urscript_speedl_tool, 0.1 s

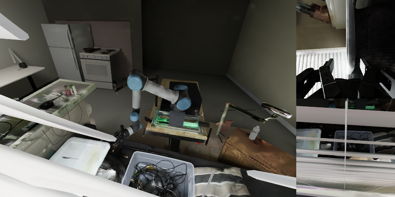R -304 951 828, -74 1 -67, 5 100 -3, 54. Camera 990, 0 53 85, 100 0 0

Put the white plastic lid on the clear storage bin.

speedl(in_tool([0.000, -0.004, 0.071, 0.00, 0.00, 0.00]), a=5)
rq_move(92)
